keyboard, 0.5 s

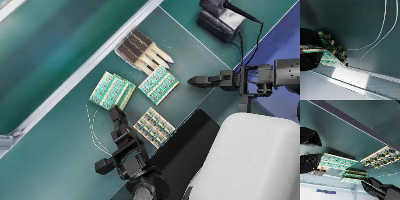R 152 989 230, -84 54 9, -54 -84 6, 14. L -125 982 139, -33 53 78, -50 -80 32, 8. Camera 1030, 0 99 16, 100 0 0

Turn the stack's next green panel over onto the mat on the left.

R> x1 L> r7 s1 i12 q2 j11 x8
